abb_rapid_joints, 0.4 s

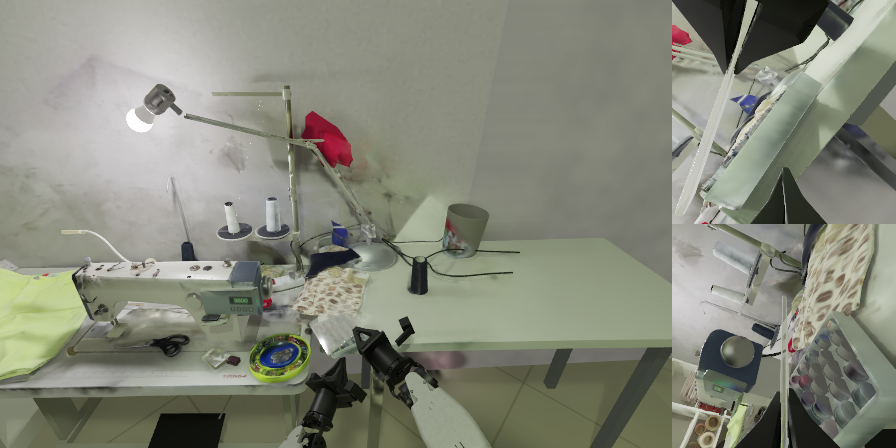R joints -21 -9 25 72 -81 -12 3, 770 3 124, 84 53 -6, 17 -38 -91, 4. L joints 18 10 -30 -61 -35 -17 -21, 742 44 48, 92 -36 17, -12 -65 -75, 0. Torso joints -325. Base. Head 0 27. Camera 148 59 742, 89 0 -45, -1 -100 0
T_ROB_R: MoveAbsJ [-21.4,-8.9,25.2,72.1,-81.3,-11.6,3.2], vmax, fine, tool0;
T_ROB_R: g_MoveTo 3.8;
T_ROB_L: MoveAbsJ [17.9,9.9,-29.5,-60.8,-34.9,-17.5,-20.9], vmax, fine, tool0;
T_ROB_L: g_MoveTo 0.0;
Set_torso [-325.1];
Set_base [0.0,0.0,0.0];
Set_head [0.0,26.7];

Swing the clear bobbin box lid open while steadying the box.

T_ROB_R: MoveAbsJ [-19.3,-7.8,24.3,73.8,-80.3,-6.9,1.5], vmax, fine, tool0;
T_ROB_R: g_MoveTo 0.0;
T_ROB_L: MoveAbsJ [18.3,10.8,-30.0,-60.8,-34.4,-20.3,-19.4], vmax, fine, tool0;
